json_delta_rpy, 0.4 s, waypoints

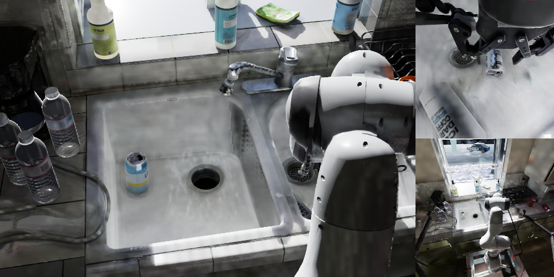R 539 -272 -138, 6 -16 -99, -41 -90 12, 87. Camera -261 239 890, 70 -12 -71, -17 -99 0

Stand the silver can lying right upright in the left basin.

{"arm": {"position": {"x": 14.1, "y": -12.0, "z": -44.3}, "rotation": {"roll": -0.5, "pitch": -1.1, "yaw": 0.0}}}
